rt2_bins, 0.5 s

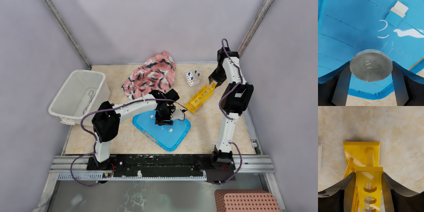R 474 -363 94, 17 -17 -97, -72 -69 -1, 38. L 239 -13 66, -2 -21 -98, -99 15 -1, 61. Camera -107 -23 859, 48 3 -87, 0 -100 -3

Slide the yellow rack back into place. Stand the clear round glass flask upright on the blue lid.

0 129 128 127 128 128 129 95 128 128 128 128 128 128 197
